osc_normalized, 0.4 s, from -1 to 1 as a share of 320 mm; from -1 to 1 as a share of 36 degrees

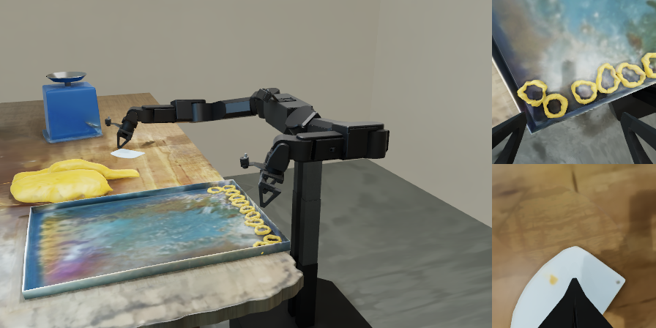R 776 -404 35, 44 -8 -90, -20 -98 -1, 0. L 418 558 133, 29 -11 -95, -38 -93 0, 99. Base. Camera 896 1816 730, -30 -89 -34, -95 32 0

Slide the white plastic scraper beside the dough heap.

[0.001, -0.003, -0.024, -0.003, 0.000, -0.001, 1.00, 0.000, 0.000, 0.000, 0.000, 0.000, 0.000, -0.98, 0.000, 0.000, 0.000]
